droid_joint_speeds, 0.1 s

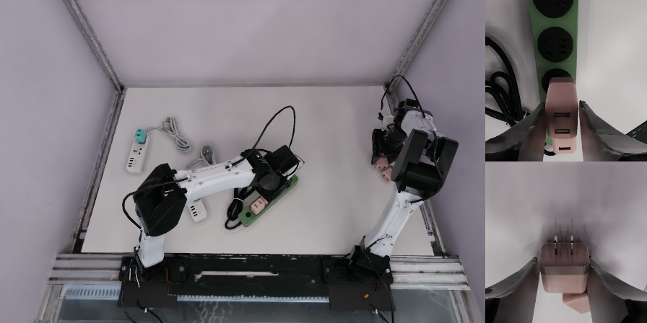R joints -22 124 92 -51 -3 -18, 381 -457 20, 15 0 -99, -6 -100 -1, 41. L joints -59 111 86 -44 -3 -10, 219 -47 81, 23 -27 -94, -75 -66 1, 26. Camera -152 10 945, 49 3 -87, 1 -100 -3

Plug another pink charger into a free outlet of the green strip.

[0.00, 0.00, 0.00, 0.00, 0.00, 0.00, 1.00, -0.01, 0.03, -0.02, 0.04, -0.06, -0.04, 1.00]
